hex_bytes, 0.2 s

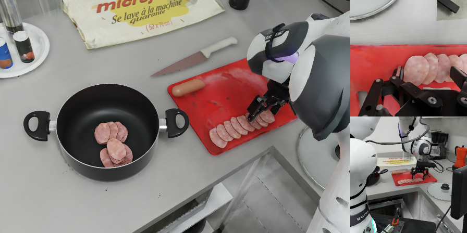R 334 841 611, -14 99 -7, -85 -16 -49, 87. Camera 857, 9 81 57, 99 -10 0

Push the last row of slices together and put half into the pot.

800894819800800800002
